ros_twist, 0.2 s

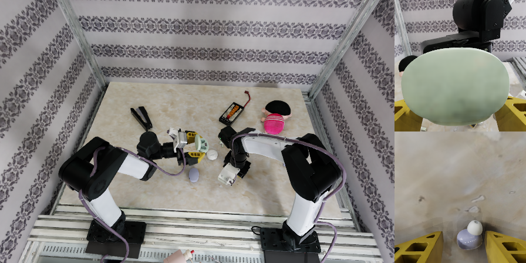R 250 -128 16, -4 -3 -100, 55 84 -4, 35. L 265 19 188, 17 -99 4, -99 -17 -2, 58. Camera -122 17 837, 57 2 -82, 5 -100 1

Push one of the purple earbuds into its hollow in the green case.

right_twist: {linear: {x: -0.001, y: 0.003, z: -0.001}, angular: {x: -0.02, y: -0.01, z: 0.00}}
right_gripper: {position: 0.034}
left_twist: {linear: {x: 0.000, y: 0.000, z: 0.000}, angular: {x: 0.00, y: 0.00, z: 0.00}}
left_gripper: {position: 0.051}
